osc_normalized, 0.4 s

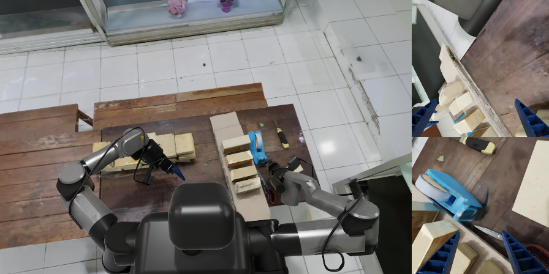R 318 -381 156, 51 -4 -86, -65 -68 -35, 58. L 285 90 214, -42 -51 -75, 46 59 -66, 101. Camera 26 -42 1296, 38 -1 -92, -3 -100 0

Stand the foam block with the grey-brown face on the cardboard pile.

[-0.160, -0.181, 0.067, -0.567, 0.113, -0.513, -0.16, 0.000, 0.000, 0.000, 0.000, 0.000, 0.000, -1.00]
